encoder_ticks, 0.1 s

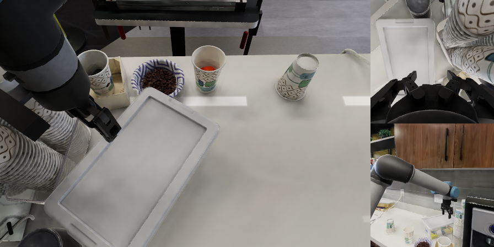R joints -205 -63 84 -111 -90 8, 652 -154 194, 0 0 -100, -54 -84 0, 85. Camera 848 20 579, -45 -1 -89, 0 100 -1
-282,1326,3008,786,1022,2141,85

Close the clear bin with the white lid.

done
